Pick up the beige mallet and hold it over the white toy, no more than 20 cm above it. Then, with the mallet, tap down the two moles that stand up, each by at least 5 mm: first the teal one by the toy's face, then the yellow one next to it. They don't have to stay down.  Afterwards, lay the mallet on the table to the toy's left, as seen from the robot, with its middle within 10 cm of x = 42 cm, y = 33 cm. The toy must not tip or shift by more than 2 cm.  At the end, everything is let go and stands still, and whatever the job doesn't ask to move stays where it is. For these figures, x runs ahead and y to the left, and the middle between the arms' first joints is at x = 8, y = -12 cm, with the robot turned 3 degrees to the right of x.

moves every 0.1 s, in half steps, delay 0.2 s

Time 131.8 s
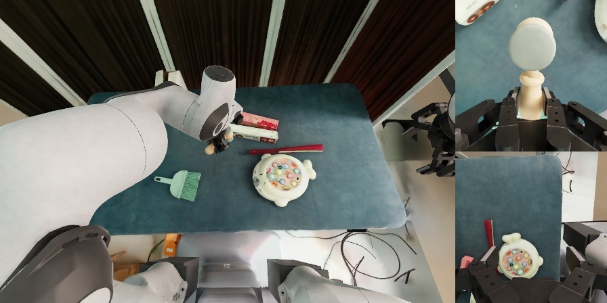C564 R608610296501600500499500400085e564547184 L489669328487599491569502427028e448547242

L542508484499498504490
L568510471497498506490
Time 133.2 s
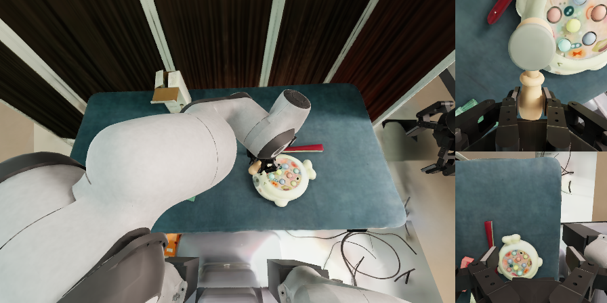C564 R609610296501600500499500400085e564547185 L523673312481597486572504431028e460552249

L535506483
L520502494
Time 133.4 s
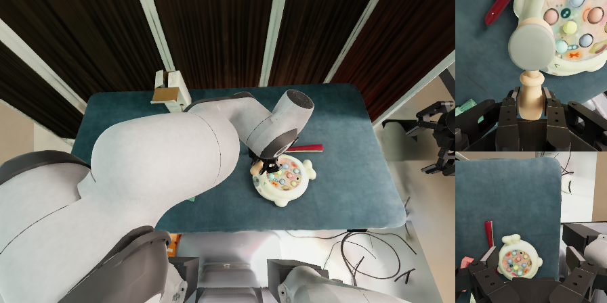C564 R609610296501600500499500400085e564547185 L528674310480597485572504431028e462553250

L514502497
L515500495
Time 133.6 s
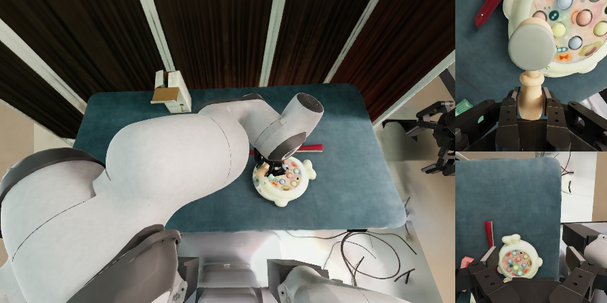C564 R609610296501600500499500400085e564547185 L530674309480597485573505431028e463554250

L514502497499498501490
L511502497
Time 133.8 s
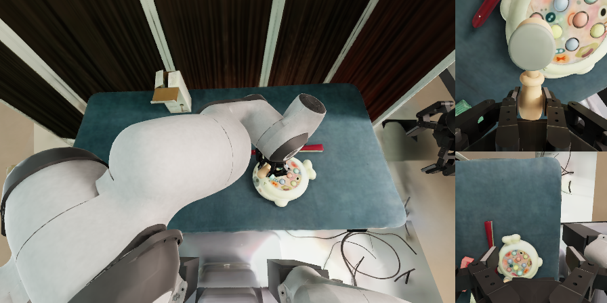C564 R609610296501600500499500400085e564547185 L531675308480597485573505431028e464554251

L511502497
L514500494
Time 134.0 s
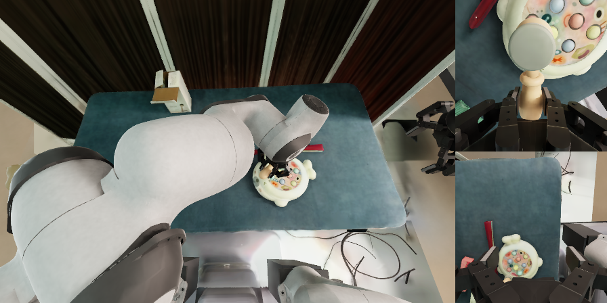C564 R609610296501600500499500400085e564547185 L533675308479597484573504432028e464555251

L510498495
hold
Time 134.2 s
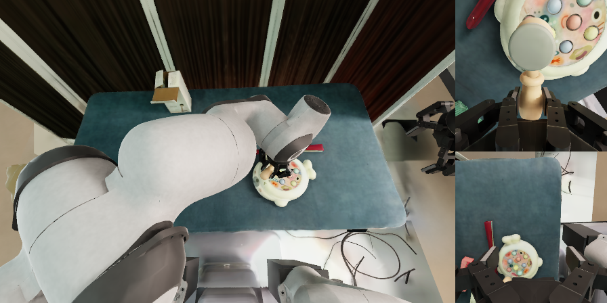C564 R609610296501600500499500400085e564547185 L534675307479597484573504432028e465555251

hold
hold
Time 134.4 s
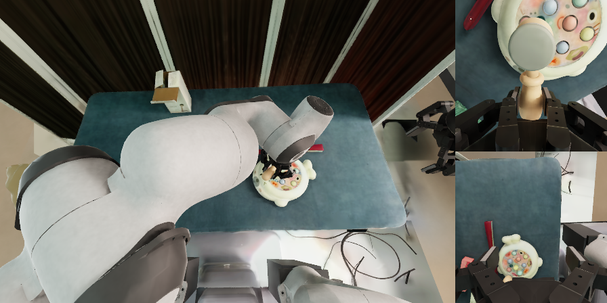C564 R609610296501600500499500400085e564547185 L534675307479597484573505432028e465555251

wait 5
L494504492
L488508483
L478522465
